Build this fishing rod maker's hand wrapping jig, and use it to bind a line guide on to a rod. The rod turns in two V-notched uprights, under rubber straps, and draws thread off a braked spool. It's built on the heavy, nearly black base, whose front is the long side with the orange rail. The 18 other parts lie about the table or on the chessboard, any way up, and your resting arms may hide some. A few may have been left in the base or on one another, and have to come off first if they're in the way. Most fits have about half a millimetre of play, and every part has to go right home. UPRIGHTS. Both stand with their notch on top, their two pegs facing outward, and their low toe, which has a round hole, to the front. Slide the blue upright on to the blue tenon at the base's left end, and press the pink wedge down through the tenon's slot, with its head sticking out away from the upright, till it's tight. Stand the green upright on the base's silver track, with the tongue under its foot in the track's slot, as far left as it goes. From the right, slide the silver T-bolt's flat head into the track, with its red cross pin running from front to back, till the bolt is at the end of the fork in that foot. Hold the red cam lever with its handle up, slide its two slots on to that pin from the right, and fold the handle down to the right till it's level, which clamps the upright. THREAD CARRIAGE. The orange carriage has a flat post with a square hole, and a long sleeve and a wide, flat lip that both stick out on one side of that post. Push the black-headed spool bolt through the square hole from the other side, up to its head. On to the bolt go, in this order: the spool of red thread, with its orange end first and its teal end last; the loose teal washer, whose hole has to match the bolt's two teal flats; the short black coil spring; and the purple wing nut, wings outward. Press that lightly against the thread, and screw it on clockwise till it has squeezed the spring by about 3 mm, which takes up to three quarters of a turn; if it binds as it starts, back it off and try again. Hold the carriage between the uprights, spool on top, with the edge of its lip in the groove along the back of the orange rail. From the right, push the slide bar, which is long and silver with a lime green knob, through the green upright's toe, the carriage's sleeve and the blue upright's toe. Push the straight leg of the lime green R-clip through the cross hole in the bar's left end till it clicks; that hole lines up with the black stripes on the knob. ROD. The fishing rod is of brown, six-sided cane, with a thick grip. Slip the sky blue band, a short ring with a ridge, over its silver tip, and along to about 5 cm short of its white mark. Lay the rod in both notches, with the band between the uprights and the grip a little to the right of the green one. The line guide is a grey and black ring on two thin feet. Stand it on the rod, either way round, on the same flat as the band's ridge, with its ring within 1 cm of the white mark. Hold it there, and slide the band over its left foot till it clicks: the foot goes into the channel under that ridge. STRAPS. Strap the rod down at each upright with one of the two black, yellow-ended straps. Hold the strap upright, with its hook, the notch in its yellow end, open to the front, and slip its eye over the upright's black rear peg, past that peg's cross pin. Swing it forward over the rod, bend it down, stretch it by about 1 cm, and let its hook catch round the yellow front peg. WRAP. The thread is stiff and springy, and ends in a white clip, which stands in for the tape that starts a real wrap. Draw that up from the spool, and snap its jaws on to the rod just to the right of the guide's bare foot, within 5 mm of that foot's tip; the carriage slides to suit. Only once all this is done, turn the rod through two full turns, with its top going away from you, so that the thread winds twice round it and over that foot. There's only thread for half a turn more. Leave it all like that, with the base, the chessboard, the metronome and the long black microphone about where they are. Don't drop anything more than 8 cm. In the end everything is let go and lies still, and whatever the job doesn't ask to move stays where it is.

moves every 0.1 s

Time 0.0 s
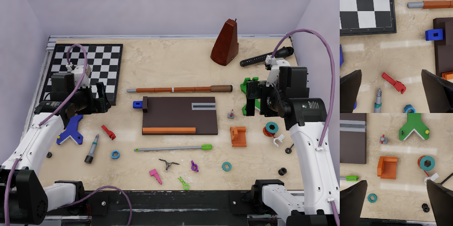C561 R572686356496575566600501505088 L436707372522571566597478491087

R494492493498498499500 L501488495499501502500
R487483486497496499500 L501476489498502504500
R479479477496494499500 L502466479497502506500
R475474473497494499500 L503454474498503508500
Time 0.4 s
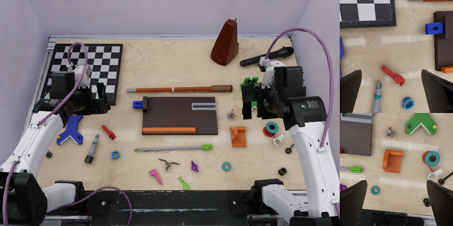C561 R567684352492578562599501512088 L437704369521575563598480492087

R475477469496496498500 L503454467498504509500
R481480469496498498500 L501459462496504509500
R487480473497500498500 L499466458494503510500
R491481477498501498500 L499469456493502510500
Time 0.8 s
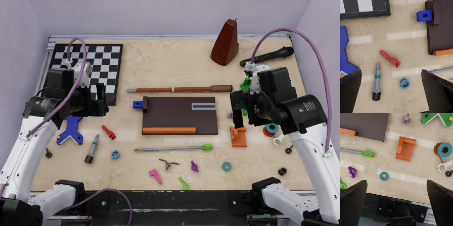C561 R559680344488582557598500520088 L439692360518577561598487488087

R496484484 L498477467495502508500
R500488491500503499500 L497475468496501507500
R505491497501505500500 L496475471496500507500
R505491500502504500500 L498472471496500507500
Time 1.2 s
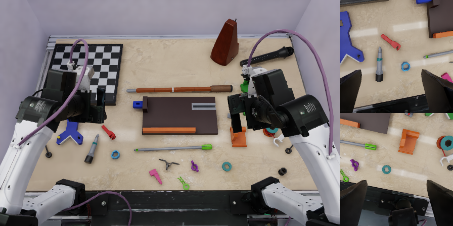C561 R557679340488583554598500521088 L440686351514581556599493484087

R504490502503503500500 L499472474497500505500
R503490503503503500500 L496479479498499504500
R503491503503503500500 L495483481498498504500
R502494502 L496485484498498503500
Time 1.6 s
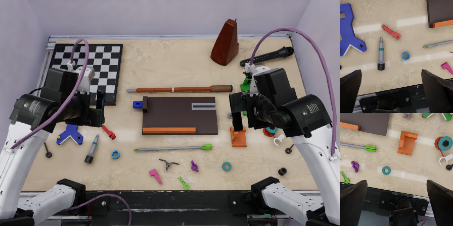C561 R558677340489582556598500519088 L440681346511584554598497483087

R502498501 L498484486
L498484489500499502500
L498486490
L499486490
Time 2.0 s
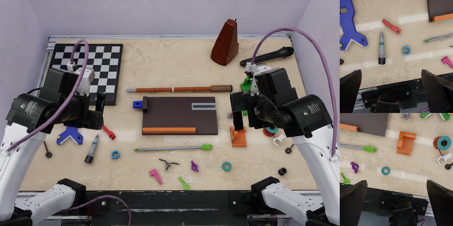C561 R558677340490582557598499518088 L440678343510585552598499482087

L499486491500499502500
L499486492
L498488495
L498492497
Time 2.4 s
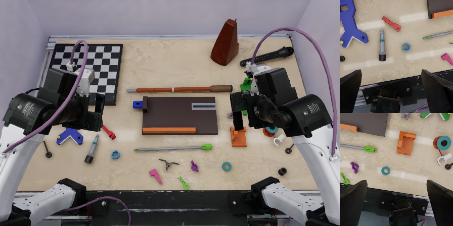C561 R558677340490582557598499518088 L440676341509585552598500481087

L498494499
L499493500
L499493500
L499493500
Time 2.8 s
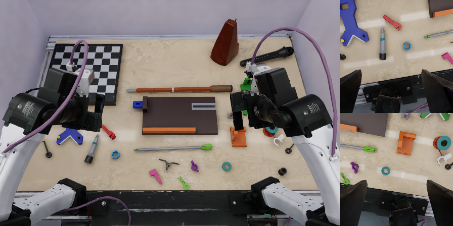C561 R558677340490582557598499518088 L440676340509585551598501482087

L499494500
L500496500
hold
hold
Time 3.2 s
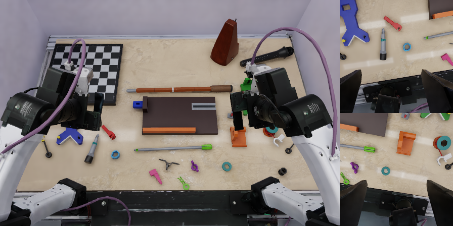C561 R558677340490582557598499518088 L439675340508585553599501483087

hold
hold
R500498511502500501500 L499498512502500499500
R501495522504500501500 L498495522504500499500
R501491536507499502500 L497492536507500498500
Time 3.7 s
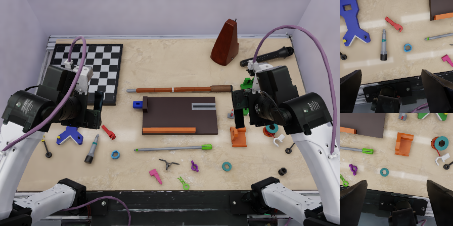C561 R560676343492582557599499515088 L439675343507585553599501485087

R499487546510497502500 L498488547511501498500
R497487543511496503500 L500487544511503497500
R496486544512495503500 L501485547513504497500
R496484546513495503500 L501484549513505497500
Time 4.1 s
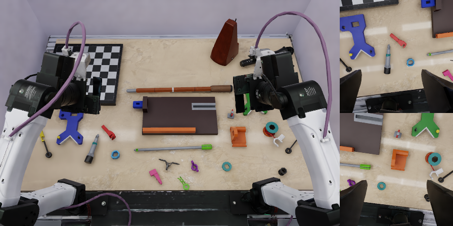C561 R561675355492578562599498514088 L437673354506581558599501487087

R496483545513496503500 L501484548513504497500
R496484546513496503500 L501484547513504497500
R495485541512496503500 L501485543513504498500
R496485537512496503500 L501484539512504498500
